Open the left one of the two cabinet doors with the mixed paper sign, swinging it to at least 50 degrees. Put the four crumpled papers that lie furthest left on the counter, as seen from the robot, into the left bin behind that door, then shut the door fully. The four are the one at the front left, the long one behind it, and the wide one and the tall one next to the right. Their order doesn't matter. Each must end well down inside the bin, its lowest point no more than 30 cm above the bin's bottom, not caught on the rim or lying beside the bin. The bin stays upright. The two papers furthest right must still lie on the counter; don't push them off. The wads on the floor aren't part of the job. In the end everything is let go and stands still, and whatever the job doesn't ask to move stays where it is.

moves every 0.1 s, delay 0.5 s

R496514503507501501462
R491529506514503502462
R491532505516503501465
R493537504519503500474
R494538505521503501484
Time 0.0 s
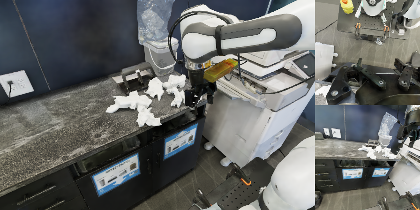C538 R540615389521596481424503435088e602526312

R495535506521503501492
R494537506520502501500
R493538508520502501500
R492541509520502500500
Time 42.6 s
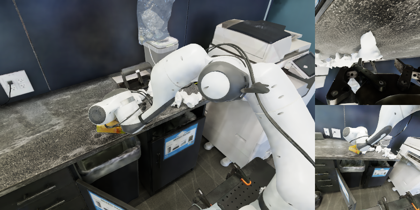C538 R449665455504559581400499505088e543566370

R495518514498499504500
R495514511498499504500
R495510506498499504460
R495507503498498504460
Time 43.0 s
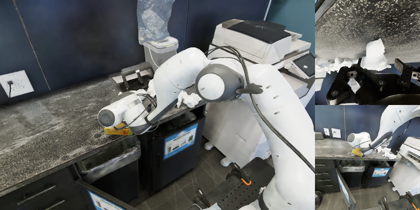C538 R452673460504559581400501504088e543570373

R496504501498498504460
R496503500498498504460
R497503500497499504460
R498504500497499504460
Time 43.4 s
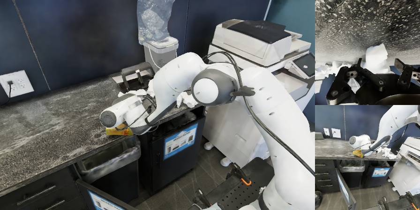C538 R452677464504559581400500505085e542574375

R499503500498499503460
R500503499498500502460
R500502498499500501466
R501501498499500501468
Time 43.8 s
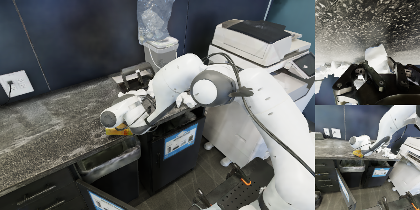C538 R451678464503559581400500504053e542575375

R501501498500500500469
R501501498500500500469
R501501498
R501501498
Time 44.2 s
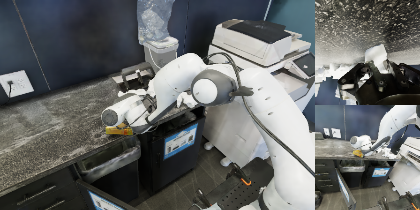C538 R451678465501560580400497503032e542574375

R501501498
R501501498
R501489495
R501477492
R501469490
R502463489
R504469491
R506477493
R508486495
R507491496499501498490
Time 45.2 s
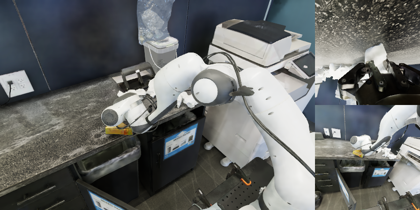C538 R450676464500560580400496503031e543573375

R507492497498502498490
R506491498
R505490499
R504492499
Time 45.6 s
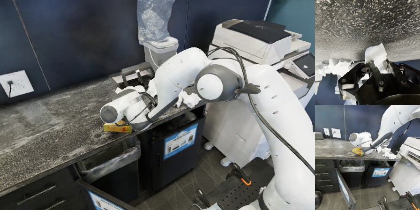C538 R449671462498559580400495502031e544570374

R504495500
R503499500
R502501500
R501502500
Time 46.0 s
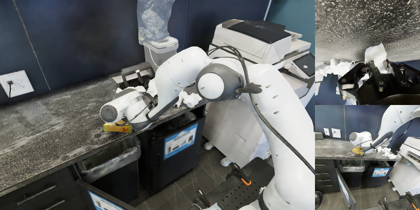C538 R450670462499561579400495503031e544568373

hold
hold
R498501501
R498501501
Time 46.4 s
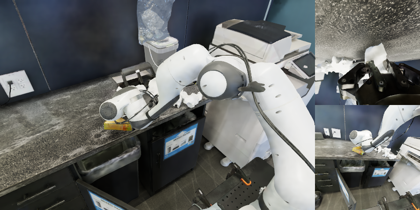C538 R451668461500561579400496503031e545567373

R501499486501500499490
R504498472
R508497458502501497490
R508494462502501498490
R512491459503502499490
R515490458503503500490
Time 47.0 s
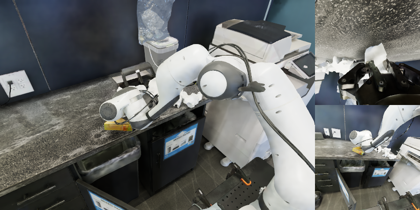C538 R451668461501561579400497504031e545566372

R518491454503503500490
R515491462503503501490
R516491461503503501490
R517491460504503501490
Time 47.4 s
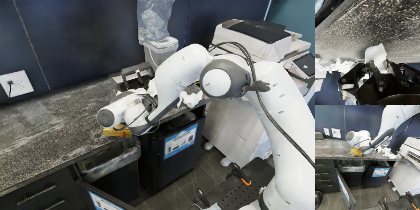C538 R452669452503561579400501503031e545564370

R519492456504503502490
R516492462503503502490
R516491461503503502490
R517491461503504502490
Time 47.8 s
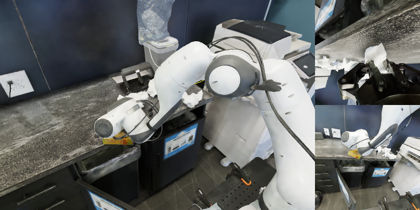C538 R455668438506559580400503505031e545558365

R518491457504504503490
R514492464504503503490
R514492462504503503490
R515492461503503503490
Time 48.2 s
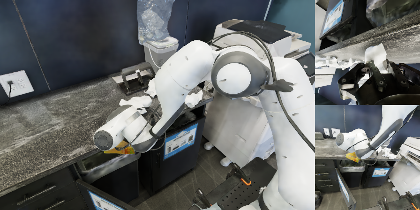C538 R460668426508558581400504507031e546554360

R517493458503504503490
R513492465503503503490
R512495464503503503490
R512497462503503504490
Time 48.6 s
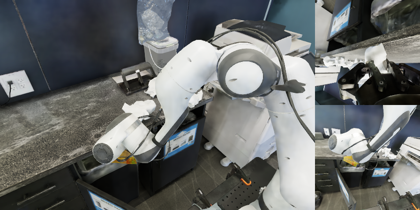C538 R464667416511556582401504510031e546551356

R513500457502503504490
R510499464502502504490
R508504465501502503490
R507509465501503503490
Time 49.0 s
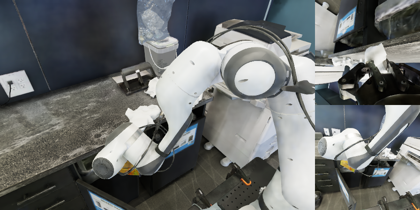C538 R469667403513555583401504513031e547548351

R506514462500503503490e490503484
R503513468500503503490e490503485
R498523472498502503490
R494532477497502503490
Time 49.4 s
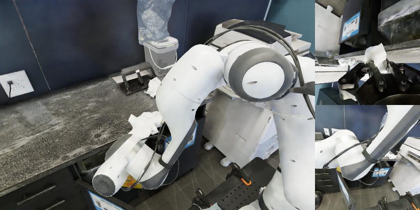C538 R473669393515554583401504515031e546547348

R492542479495502502490
R490537485495502503490
R483541490494502503490
R476545494493501504490
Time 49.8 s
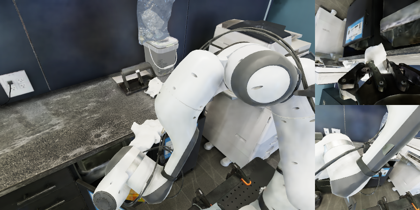C538 R476672381516555582401505517031e544548344

R471551497493500504490
R472545499494500504490
R466544506496497505490
R459543513498495506490e475534501
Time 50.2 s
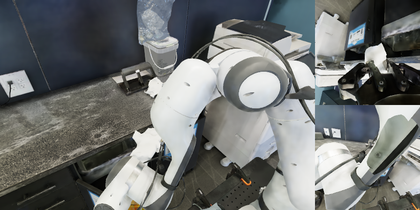C538 R478681376518558580402507517030e540552345

R455543518499493506490e475536501
R460536516500494506490
R457532520501493506490
R454528524502492506490
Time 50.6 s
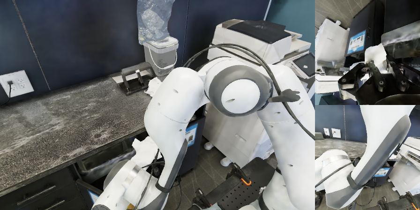C538 R475692375519563576402509518030e535558347

R450526530503491507490
R457523526503492506490
R457522528504491506490
R455520530504491506490
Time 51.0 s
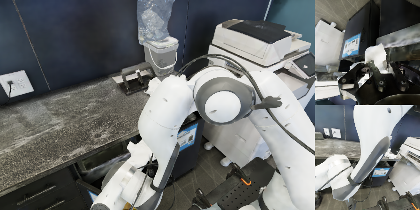C538 R469700379515563576401506514030e531564348

R451519533505490507490
R457517528504491506490
R457518529504491507490
R456518530504490507490
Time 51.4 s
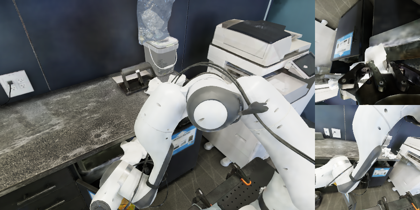C538 R460704387508562578400502509030e528571350

R453518534505489508490
R459517528504491507490
R459518529504491507490
R457519530504491508490
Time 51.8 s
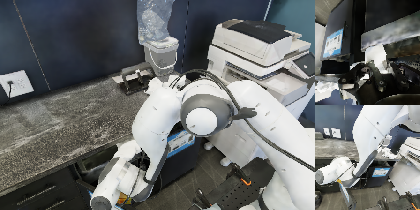C538 R451708397500558582400498502030e526577352

R454519534504491509490
R460518529503492508490
R460519530503492509490
R459519531503491509490
